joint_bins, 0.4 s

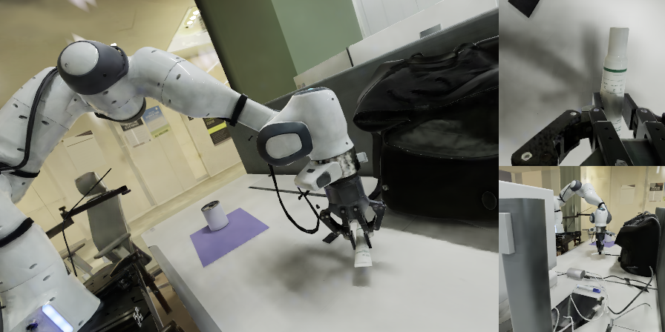R joints -8 59 -27 -90 36 138 95, 576 -354 55, -1 0 -100, 55 -84 -1, 26. Camera 197 -704 415, 48 85 -21, 76 -52 -38

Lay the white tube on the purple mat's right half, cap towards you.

139 104 137 92 119 147 81 0
